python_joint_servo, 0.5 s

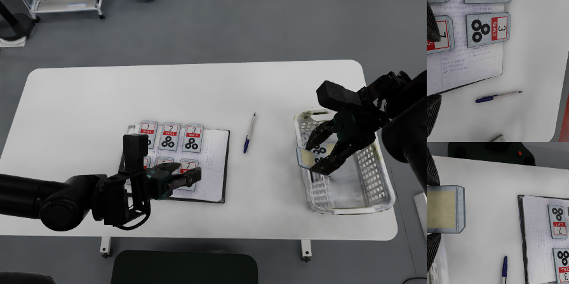R joints -65 -73 72 -79 -24 6 88, 400 -393 155, -20 49 -85, 97 -2 -23, 57. L joints -70 34 -109 -119 109 -13 52, 399 -89 95, 54 -47 -70, -29 -88 37, 64. Camera 133 -214 858, 41 8 -91, 3 -100 -7
right.servo_j([-1.131, -1.272, 1.251, -1.376, -0.419, 0.103, 1.528])
right.gripper.move(0.057)
left.servo_j([-1.230, 0.586, -1.903, -2.075, 1.897, -0.228, 0.905])
left.gripper.move(0.064)

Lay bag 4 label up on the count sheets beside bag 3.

right.servo_j([-1.126, -1.196, 1.219, -1.319, -0.627, 0.181, 1.586])
right.gripper.move(0.042)
left.servo_j([-1.166, 0.684, -1.932, -2.098, 1.709, -0.331, 0.651])
left.gripper.move(0.063)
